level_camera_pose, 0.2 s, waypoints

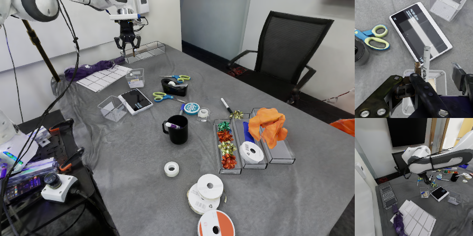R -281 403 961, 2 82 -57, -100 -2 -5, 46. Camera 605, -4 67 74, 100 6 0
R430601490502582443400498495046

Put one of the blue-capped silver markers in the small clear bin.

R430601491503582443400499494046
